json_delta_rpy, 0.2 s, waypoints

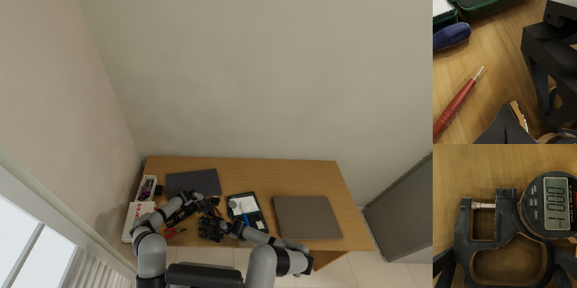R 324 22 16, 5 57 -82, 100 -7 2, 82. L 407 8 22, -39 -63 -67, -92 31 23, 0. Camera -97 -23 1209, 67 4 -75, 9 -100 2

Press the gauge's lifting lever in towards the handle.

{"right": {"grip": 0.45}, "left": {"position": {"x": -12.4, "y": 3.4, "z": -3.2}, "rotation": {"roll": 0.3, "pitch": 0.1, "yaw": 0.6}}}
